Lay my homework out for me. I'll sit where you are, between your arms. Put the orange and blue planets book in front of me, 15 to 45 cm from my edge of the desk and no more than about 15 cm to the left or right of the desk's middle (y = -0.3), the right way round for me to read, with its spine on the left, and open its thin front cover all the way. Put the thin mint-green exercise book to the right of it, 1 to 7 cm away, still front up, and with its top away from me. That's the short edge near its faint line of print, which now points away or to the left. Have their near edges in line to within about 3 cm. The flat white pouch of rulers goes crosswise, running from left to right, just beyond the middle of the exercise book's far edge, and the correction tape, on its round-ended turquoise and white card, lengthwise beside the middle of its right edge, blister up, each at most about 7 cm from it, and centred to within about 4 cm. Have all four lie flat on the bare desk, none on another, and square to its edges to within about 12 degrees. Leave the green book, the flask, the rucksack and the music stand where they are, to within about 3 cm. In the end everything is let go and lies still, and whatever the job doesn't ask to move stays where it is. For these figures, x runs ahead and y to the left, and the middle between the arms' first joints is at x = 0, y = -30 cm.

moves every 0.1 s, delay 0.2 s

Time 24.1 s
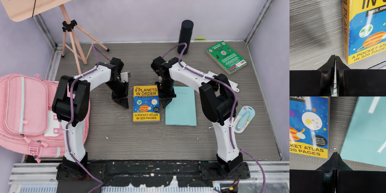C560 R517730372484599497598516507000 L478733374537593495593463497000

R494496515503507502500 L502484506503493495500
R497495512503505502500 L502484507504496495500
R498495511502504502500 L502484507504498495500
R499495511503503502500 L502484508504499495500
R499495511503503502500 L502485507504499496500
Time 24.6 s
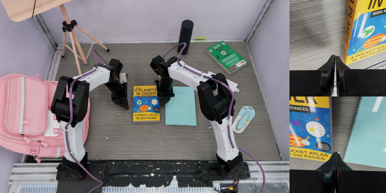C560 R516731374484599498599516501000 L478733373538592495592462505000

R499495509502502501500 L502486507504499496500
R499496508 L502489505504500497500
R498497505 L502494504
L501499502
R502503498 L500502501
